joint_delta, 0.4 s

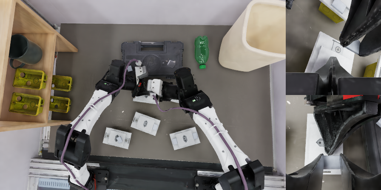R joints 24 117 90 -22 -45 -46, 416 1 116, 11 84 -54, 99 -8 8, 26. L joints -18 130 93 -16 64 18, 420 19 69, -3 -93 -36, -83 -17 52, 0. Camera 314 -1 861, 11 6 -99, 4 -100 -6

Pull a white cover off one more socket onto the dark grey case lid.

R500507493511496499474 L499513481481472504500
